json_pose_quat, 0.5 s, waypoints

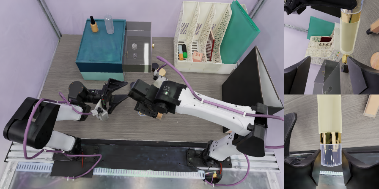R 160 4 178, 46 17 -87, -23 -93 -30, 38. L 239 86 184, -1 -100 4, -31 -4 -95, 67. Camera -128 7 834, 48 1 -88, 4 -100 1
{"right": {"position": [0.160, 0.004, 0.178], "rotation": [0.122, -0.956, 0.150, -0.220], "gripper": 0.038}, "left": {"position": [0.239, 0.086, 0.184], "rotation": [0.114, 0.105, -0.684, 0.713], "gripper": 0.067}}

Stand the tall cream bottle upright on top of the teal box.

{"right": {"position": [0.165, 0.036, 0.206], "rotation": [0.194, -0.946, 0.148, -0.215], "gripper": 0.000}, "left": {"position": [0.233, 0.085, 0.171], "rotation": [0.134, 0.117, -0.687, 0.705]}}
